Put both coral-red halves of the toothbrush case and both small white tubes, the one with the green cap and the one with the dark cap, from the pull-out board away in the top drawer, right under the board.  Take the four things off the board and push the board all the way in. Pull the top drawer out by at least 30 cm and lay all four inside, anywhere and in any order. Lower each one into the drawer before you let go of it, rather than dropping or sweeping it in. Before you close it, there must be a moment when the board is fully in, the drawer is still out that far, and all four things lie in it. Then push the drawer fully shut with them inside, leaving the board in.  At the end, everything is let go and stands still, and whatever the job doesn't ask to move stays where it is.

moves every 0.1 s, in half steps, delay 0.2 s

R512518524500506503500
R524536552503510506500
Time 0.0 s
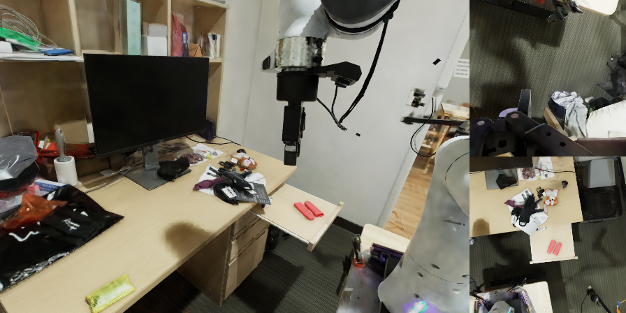C524 R536548365509597476469480407088e641460339

R540562589504518510500
R553580617505524514500
R564590632507526516500
R569592633507526519500
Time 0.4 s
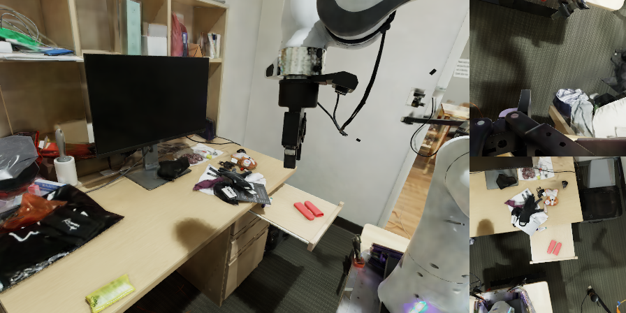C524 R539555374505597476462479410088e642460339

R567592632508526517500
R566592630509526519500
R564592632508526517500
R563594633509526516500
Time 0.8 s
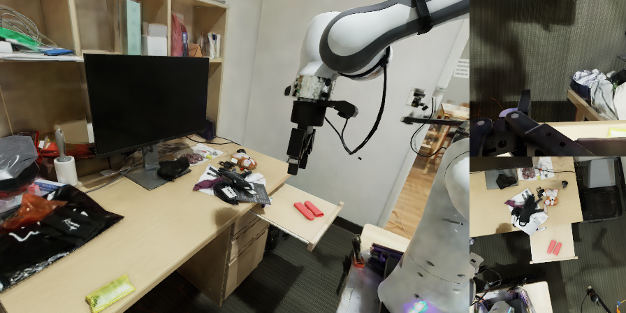C524 R549568393493597478450478416088e641460339

R563596636508524514500
R564600638508524512500
R564602640507524510500
R564604640505526511500
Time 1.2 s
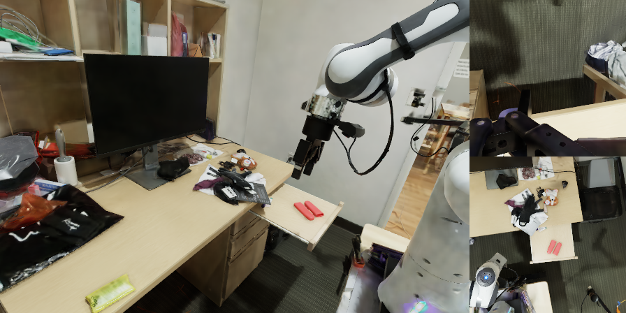C524 R558581412482597483441475423088e636459343

R563604642505526511500
R563602647505526511500
R558604652505526509500
R558608654507526507500
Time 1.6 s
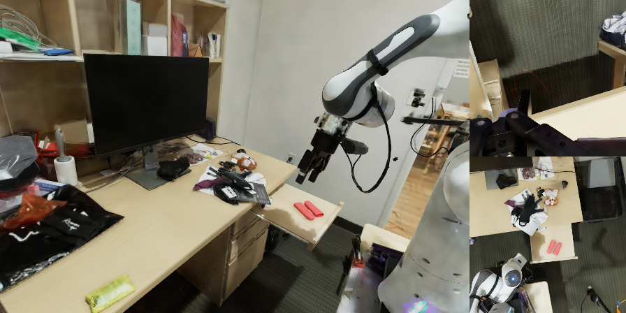C524 R568595429471595488432471432088e625457357

R560614656508524500500
R564622657510522493500
R562628653509520480500
R563632647506518472500
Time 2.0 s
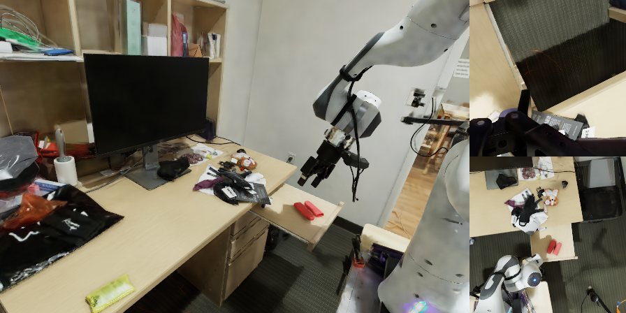C524 R575606446463593495425467442088e609459372

R557634642504518466500
R553638637504518463500
R552638636505520462500
R553636634507522463500
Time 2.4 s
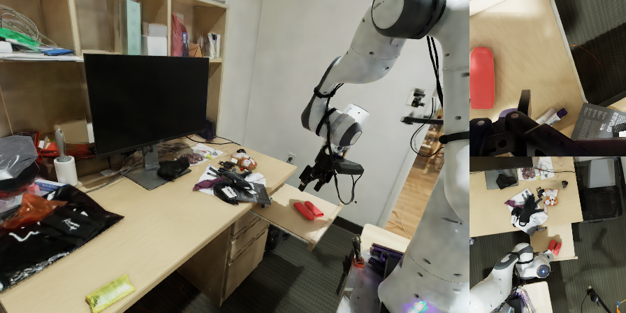C524 R586624466477597501416480450088e586474390

R544618616506520469500
R536598599506516475500
R522566570506512483500
R511536550506508492500
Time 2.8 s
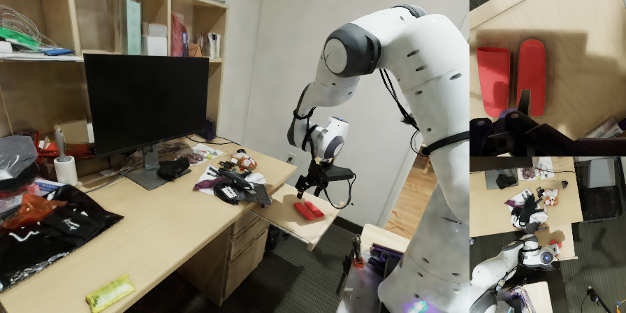C524 R593640481493600503410495457088e574490402

R503516535506506497500
R501502527506504500500
R499498523504504502500
R498498518504504502500
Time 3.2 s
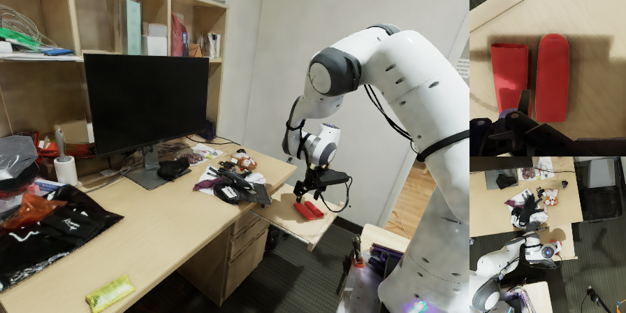C524 R594645484498600504409499459088e570497405

R500500514
R498502507
hold
hold
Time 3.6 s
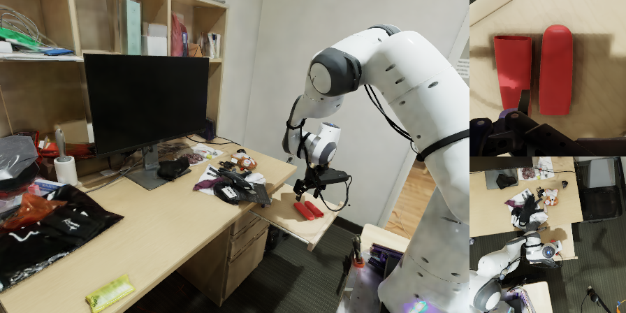C524 R594645487497600506408500460088e571498406

hold
hold
hold
hold
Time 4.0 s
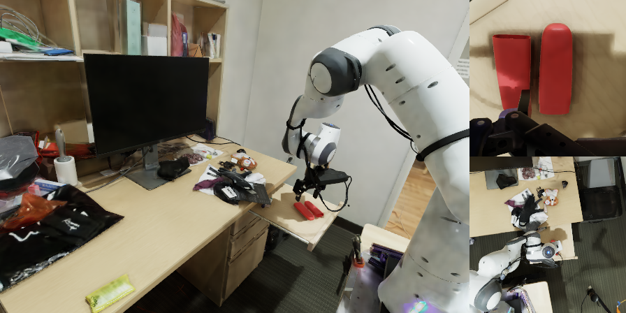C524 R594645487497600506408499461088e571498406

R517512481500500500490
R534524463500500500489
R551540441500500500478
R561550425499500499487
R553558436499498499486
R537562454
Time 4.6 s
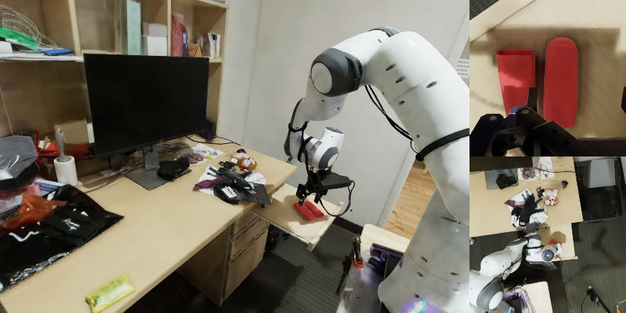C524 R599650481497600507407500463066e572499408

R513558488
R498554513
R488538536
R483524546
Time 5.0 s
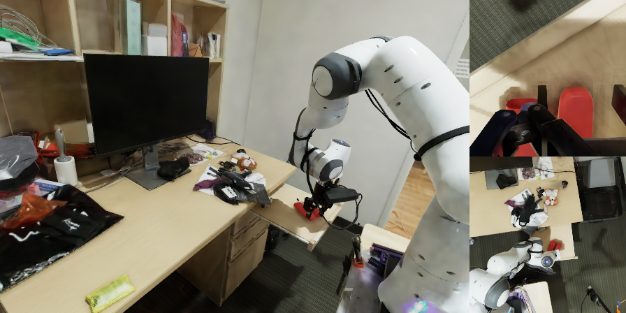C524 R603659476497600505407499464062e574503412

R485514542
R489506532
R495504518
R500502508
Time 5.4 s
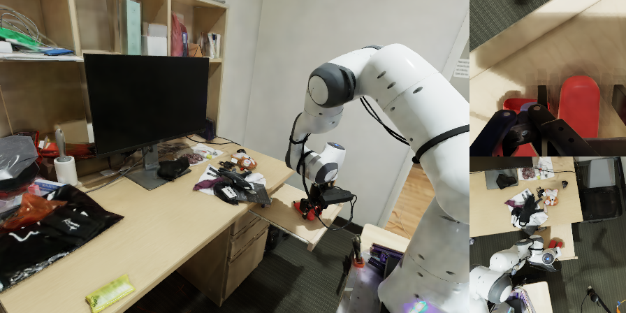C524 R601661481497600507407500463062e574507414

hold
hold
hold
R503500500
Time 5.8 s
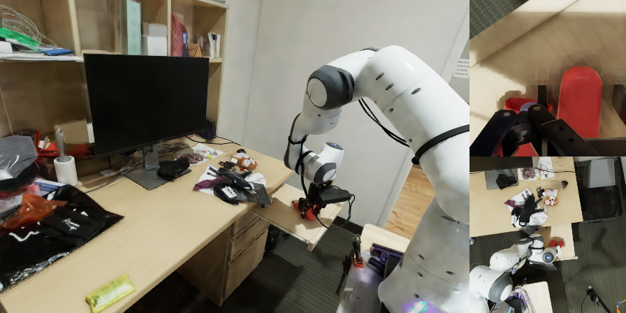C524 R600662483497600508407500463062e573508414

R503500500497500500460
R500500500499500501460
R499500499499500501460
R499500499499500501460
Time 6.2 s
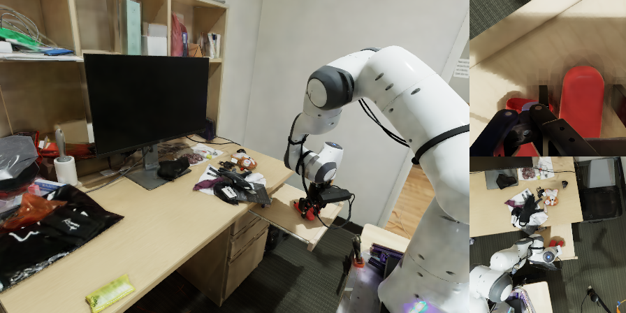C524 R601662483498600507407501462055e573508414

R499500499499500501460
R499500499500500500464
R499500499500500500464
R499500499500500500464
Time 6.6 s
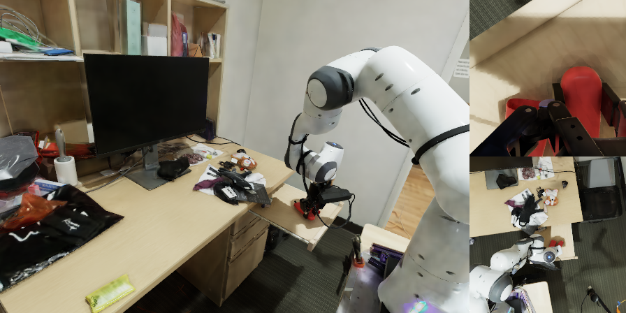C524 R601662483497600506407500462036e574508414

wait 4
R499482499
R499462499
R500434497
R497410494
R496406487
R493412481
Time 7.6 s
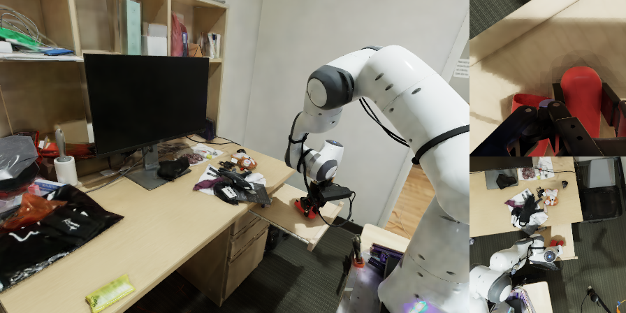C524 R602658485499600506407501462036e573506413

R494438476
R495460474
R496476476
R498484480
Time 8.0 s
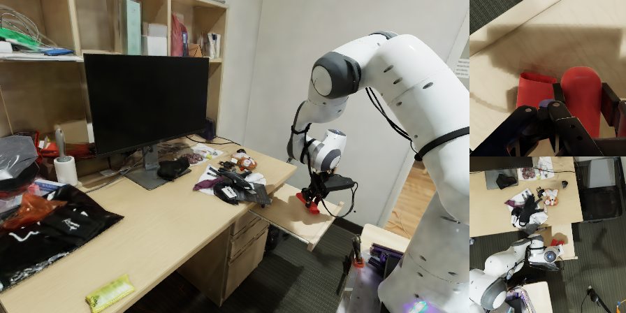C524 R601649485498600507407501462036e574500410

R498486483
R497486489
R496486493
R497490497
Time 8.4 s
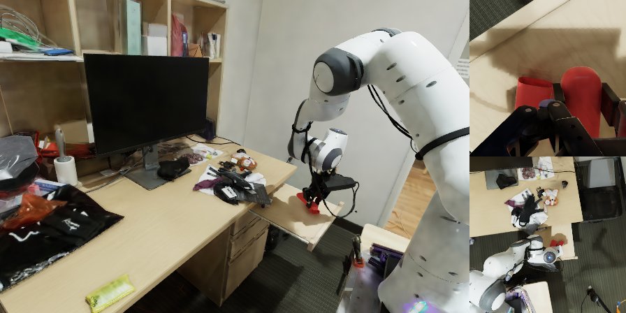C524 R601648483498600506407500462036e574498409

R500494500
hold
hold
R501504501
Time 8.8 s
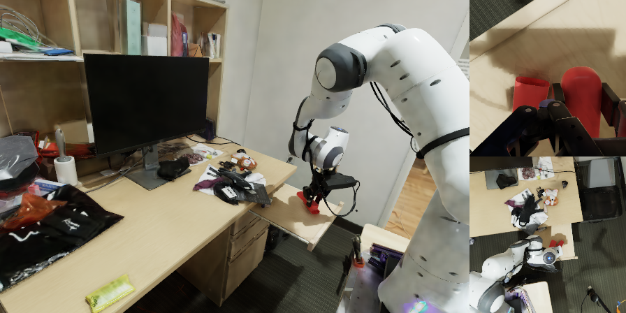C524 R601646482497600506407499463036e574496408

R500504503
R500504503
R500504503
R500504503
R500504503
R500504503
R500504503
R500504503
R500504503
R500504503
R500504503
R500504503
R500504503
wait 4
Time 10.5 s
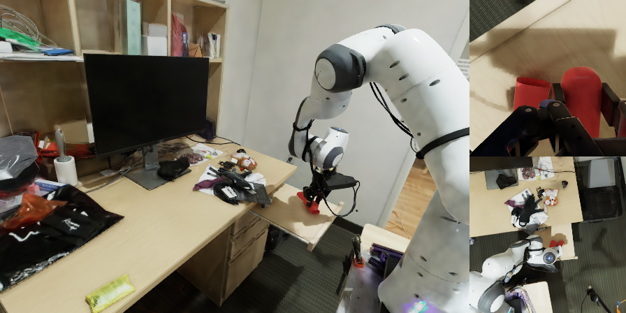C524 R601647482497600506407500462036e574496408

hold
R489488529500496500490
R481478559500494500490
R469464601500488500490
R467454631500486500490
R465450649500484500490
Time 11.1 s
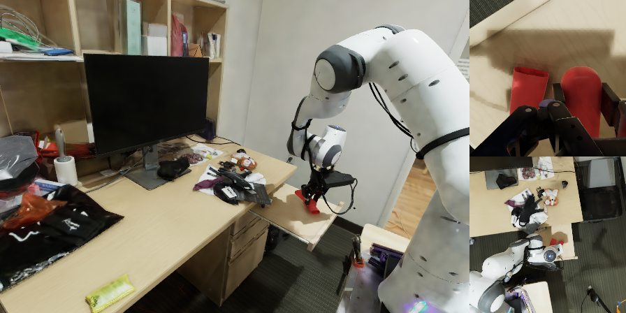C524 R598645486497600506408500460036e574497408

R465450658501484499490
R466456662500482497490
R465462663500482497490
R462484666497482497490
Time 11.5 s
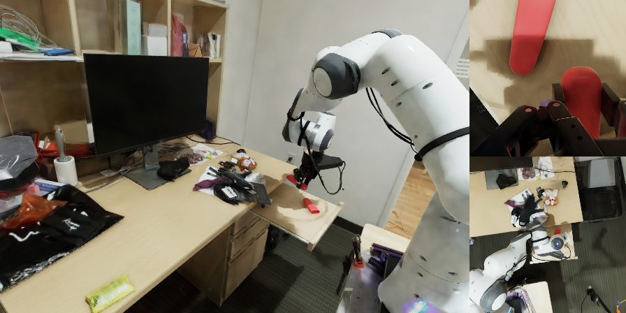C524 R591635509495600507413499451036e575502412

R456502669497480497490
R455534653499486496490
R454562637500492497490
R462572602
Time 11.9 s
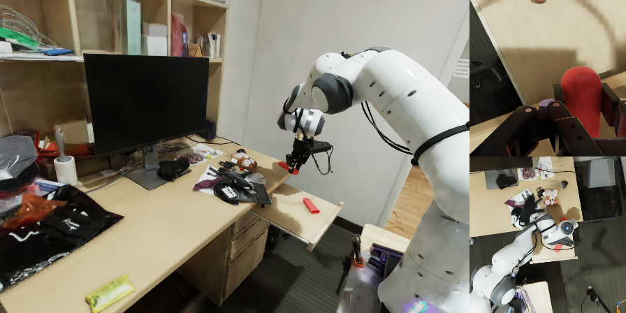C524 R584631531495600505417499444036e579514419

R468568574
R477550552
R482528539
R486508529
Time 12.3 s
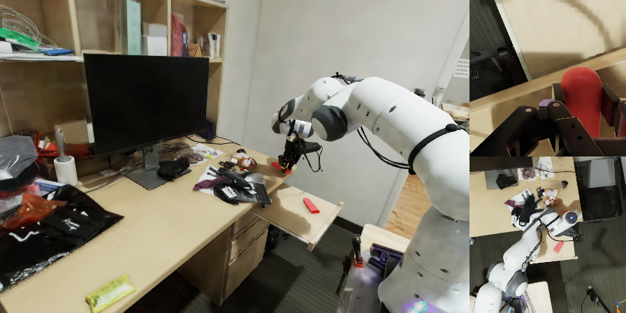C524 R580640541496600505418500443036e584530426

R491496520
R495498513
R497496508
R496498507
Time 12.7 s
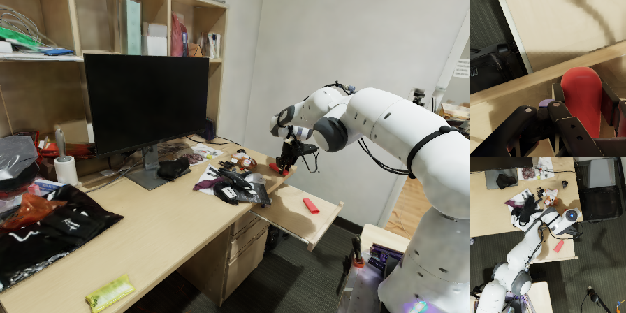C524 R579643544496600505418500443036e587537427

R497498506
R497498506500498500519
R498498504500498500519
R499498501500500500519
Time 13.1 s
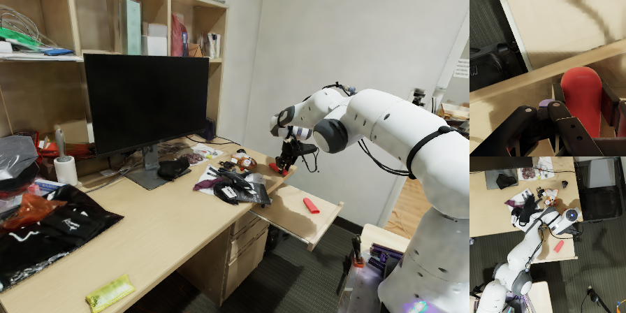C524 R578643545496600505418500443036e588538427

R499498501500500500513
hold
hold
hold
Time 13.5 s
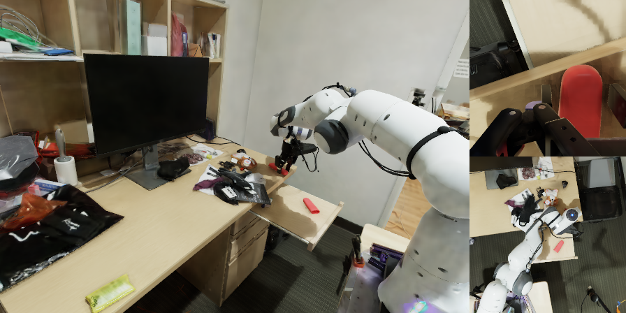C524 R578643545496600505418500442055e589539428

hold
R518492472
R534482446
R552480418507506504500
R546478412511506506500
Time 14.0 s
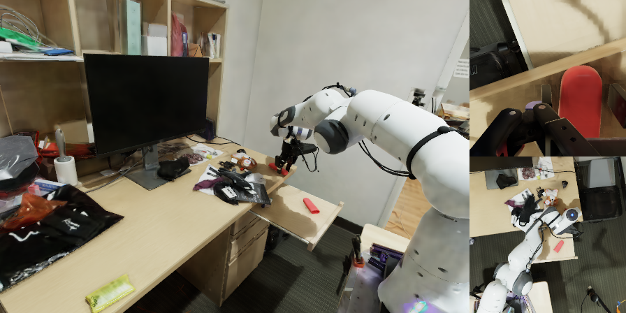C524 R579643545497600505418500443055e588537427

R551478377517514512500
R561484346519516515500
R576490318521518516500
R592496292519520515505
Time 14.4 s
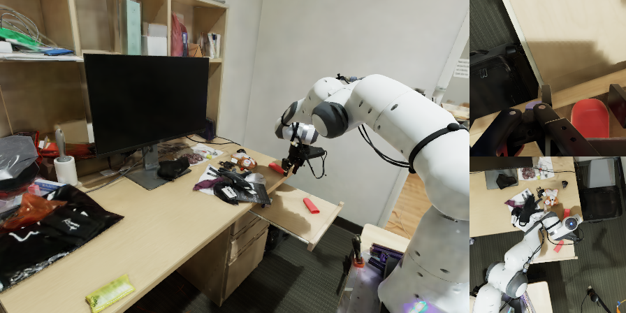C524 R587642539495599512416502446055e584525425

R602498276518520513505
R601492283518518510506
R592482303518516508500
R571472348513510505500
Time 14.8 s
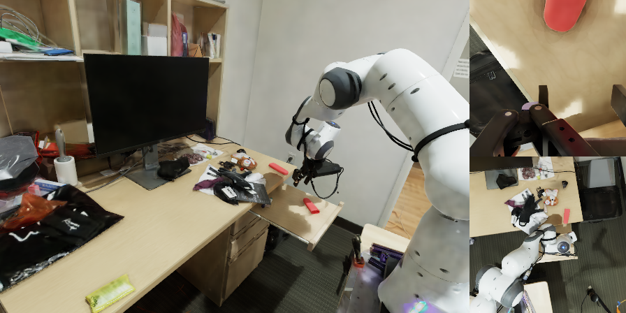C524 R597646519488596525410500456060e586508420

R560470377510508502500
R554474394509506497500
R539480413506504494500
R526486429502502493500
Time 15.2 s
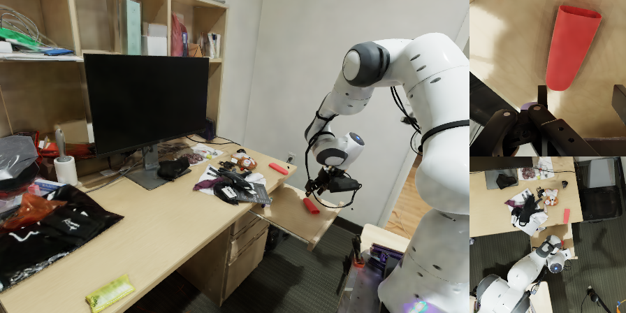C524 R607645501483592534407497463062e597497419

R516488444497500491500
R514490454496500493500
R514490454496500493500
R515492455496500493500
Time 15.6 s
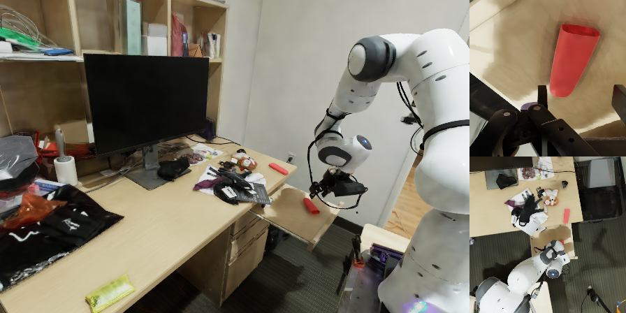C524 R609645497483592536407497464062e599494418

R515492458496500493500
R511492468
R506496480
R503498492
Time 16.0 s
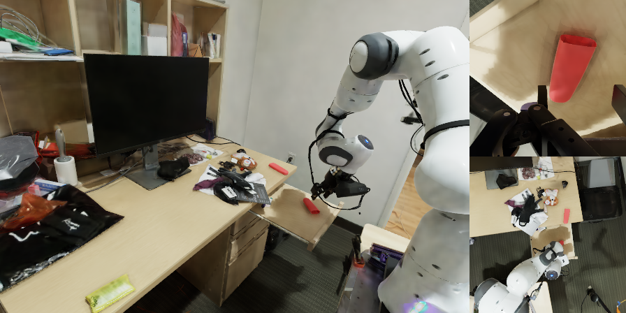C524 R611644493486593535407499464062e599492417

hold
R500504503
R500504506
R500504506
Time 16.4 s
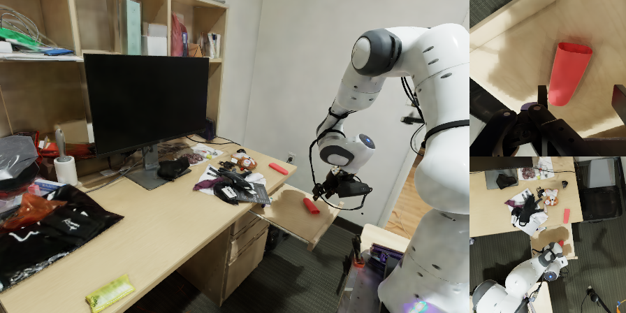C524 R610643491486593534407499464062e599491416

R501504504
R501504504
R503504506
R503504506
R503504506
R503504506
R501504504
R503506503
R503506503
R501504501
R501502501
hold
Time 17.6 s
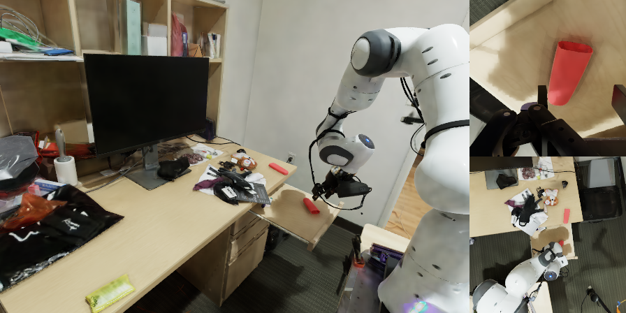C524 R611643492486593534407500463062e599491416

hold
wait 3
R494524514500514500500
R486548529500528500500
R483574541500530500500
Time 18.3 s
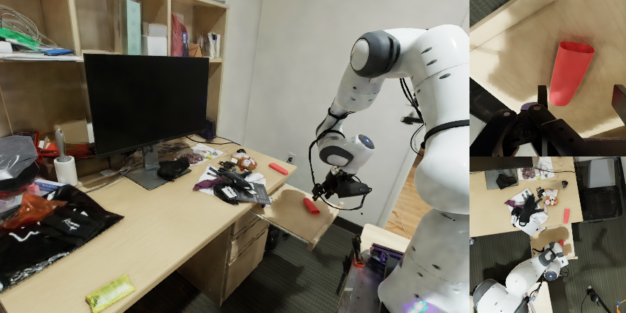C524 R611644492486593535406499465062e598493417

R483594546500528497500
R489592541500518497500
R498582535500510497500
R505558528500506497500
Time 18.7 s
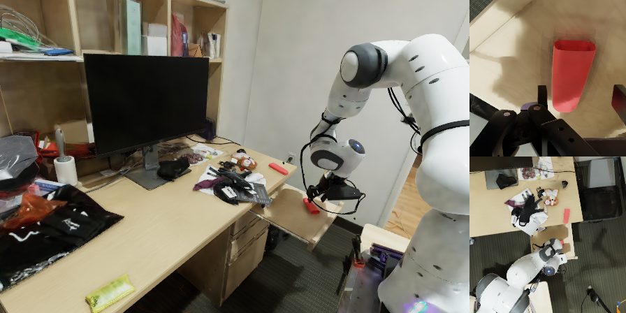C524 R607653497491593536402499478062e594501420

R508538526
R508518520
R505508514
R503502509
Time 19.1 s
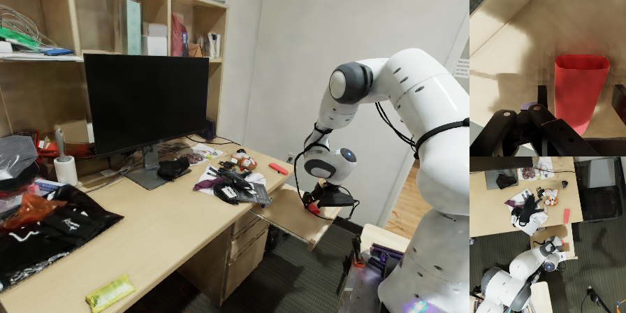C524 R607661499492593536402500480062e592509424

R503500506
R503502503
R504502502
R503502500500500500460
